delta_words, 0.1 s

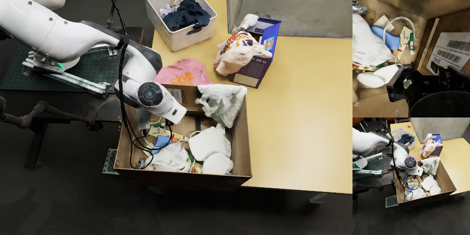R -25 865 477, 14 93 35, -16 -33 93, 63. Camera 1046, 0 89 46, 100 0 0

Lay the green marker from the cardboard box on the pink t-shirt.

R left 3 down 32 near 3 tipnear 2 ccw 1 tipleft 2
